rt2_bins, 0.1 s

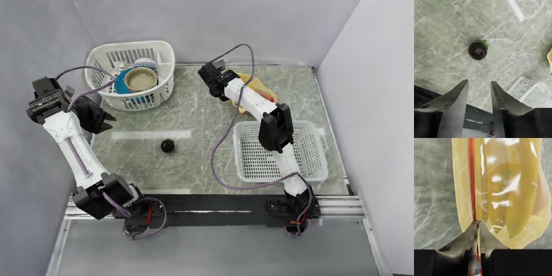R 468 -80 128, 65 -36 -67, 8 -84 53, 3. L 230 367 278, 53 -12 -84, 65 -58 50, 28. Camera -173 44 923, 47 -1 -88, 0 -100 1

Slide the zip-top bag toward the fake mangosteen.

0 123 136 128 129 128 133 255 128 128 128 128 128 128 173
